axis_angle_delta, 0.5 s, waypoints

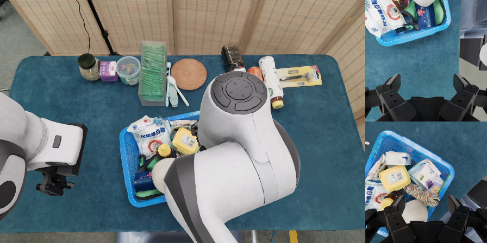R 378 -82 266, 2 -2 -100, -70 -71 0, 69. L 325 249 300, -1 -1 -100, -100 0 1, 85. Camera 226 -16 842, 38 2 -93, 5 -100 0

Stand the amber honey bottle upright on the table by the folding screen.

right position: 3.7 10.9 -4.6; rotation: 0.03 0.06 1.00 25.6; gripper: 6.9
